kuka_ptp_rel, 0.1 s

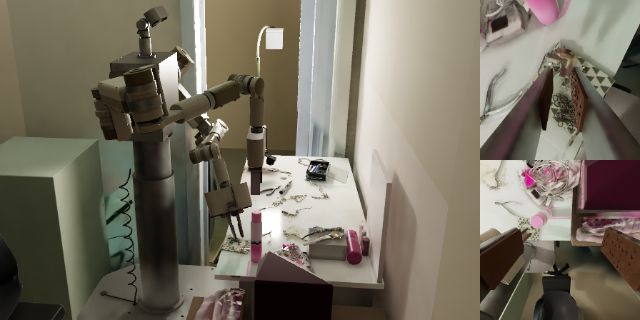R joints 11 35 -113 -81 -95 -121, 423 -359 293, 1 0 -100, 0 -100 0, 83. L joints 44 110 -71 -27 71 -24, 351 -221 47, 30 -35 -89, -91 -38 -16, 18. Camera 523 -1775 890, -10 93 -34, 99 11 0

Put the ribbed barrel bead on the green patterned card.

R: GRIP(83.8)
L: PTP_REL {A1 -4.18, A2 0.11, A3 -2.27, A4 -3.75, A5 1.82, A6 -1.71}
L: GRIP(17.2)
